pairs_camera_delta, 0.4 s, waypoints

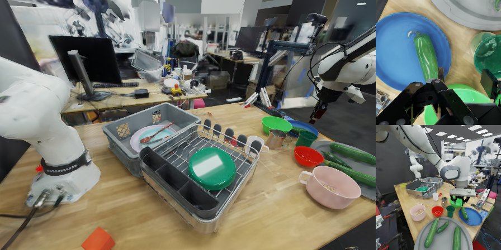R 627 -28 757, -4 80 59, -59 46 -66, 52. Camera 520, 2 -83 -55

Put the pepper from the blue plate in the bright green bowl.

position x=+11 y=+25 z=+90 rotation rx=-2.8 ry=-10.5 rz=-9.1 grip=+1
